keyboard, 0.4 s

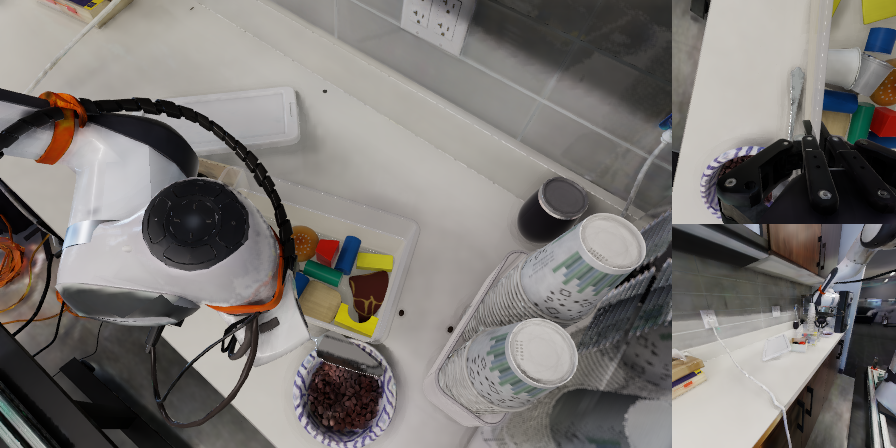R -84 604 173, 3 99 10, 33 -10 94, 7. Camera 700, -1 89 46, 100 1 0

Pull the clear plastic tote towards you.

> s1 z39
